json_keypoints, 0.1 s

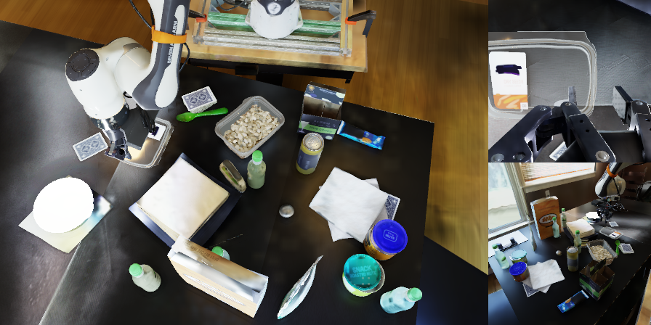R 507 -353 88, -1 0 -100, 98 -19 -1, 42. Camera 970 6 1001, -44 -5 -89, -10 99 0
{"arm": {"points": [507.9, -353.0, 207.9, 476.7, -347.1, 88.1, 537.6, -358.8, 87.7]}}

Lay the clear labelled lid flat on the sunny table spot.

{"arm": {"points": [509.5, -354.9, 208.2, 479.0, -348.7, 88.2, 539.9, -361.2, 88.2]}}
